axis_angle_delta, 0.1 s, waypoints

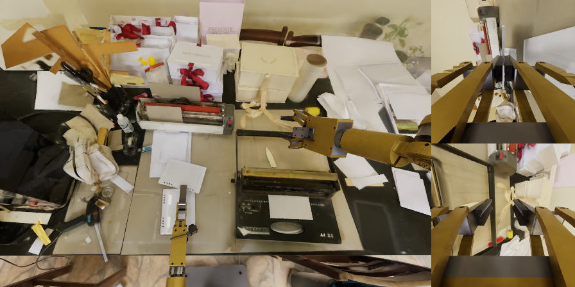R 631 -222 206, 64 13 -76, 77 -7 64, 43. L 469 115 59, 97 -1 -23, -22 11 -97, 3. Camera 306 34 703, 47 -5 -88, -4 -100 4

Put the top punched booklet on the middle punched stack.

right position: 0.0 0.0 -0.1; rotation: -0.68 0.54 -0.50 0.9; gripper: 4.4
left position: 5.9 1.0 0.5; rotation: -0.31 0.00 0.95 7.9; gripper: 0.0
